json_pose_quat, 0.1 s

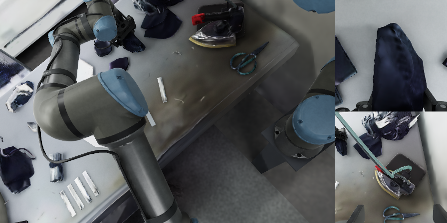R 374 -373 428, 48 -2 -88, -2 -100 2, 88. L 736 -74 26, 1 -6 -100, -18 98 -6, 58. Camera -1 -1 864, 39 -2 -92, -56 -80 -22
{"right": {"position": [0.374, -0.373, 0.428], "rotation": [0.010, 0.969, -0.006, 0.245], "gripper": 0.088}, "left": {"position": [0.736, -0.074, 0.026], "rotation": [0.002, -0.093, 0.995, -0.031], "gripper": 0.058}}

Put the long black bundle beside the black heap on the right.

{"left": {"position": [0.736, -0.074, 0.022], "rotation": [0.001, -0.092, 0.995, -0.030], "gripper": 0.019}}
